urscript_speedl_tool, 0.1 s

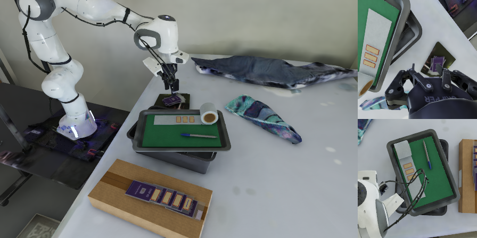R -40 556 884, 1 100 0, -47 0 89, 70. Camera 714, 0 64 77, 100 0 0

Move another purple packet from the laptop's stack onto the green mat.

speedl(in_tool([-0.075, 0.100, 0.074, 0.00, 0.02, -0.10]), a=5)
rq_move(54)
